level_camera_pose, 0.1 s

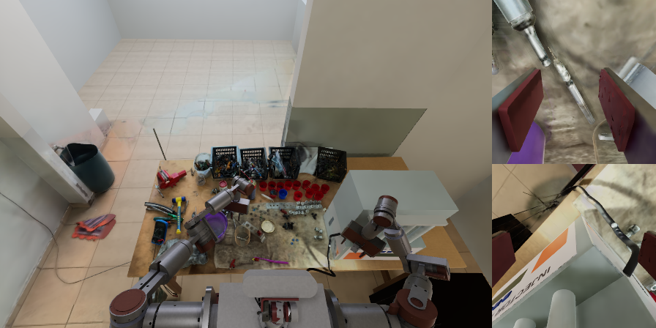R 504 1072 390, -1 100 1, -74 -2 68, 84. L -50 1281 648, -4 98 -19, 97 -1 -24, 38. Camera 1323, 1 77 64, 100 -1 0
R626768347499600501426498568084 L487820412496598481597499476038

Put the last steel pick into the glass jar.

L487821411496598480597499476038
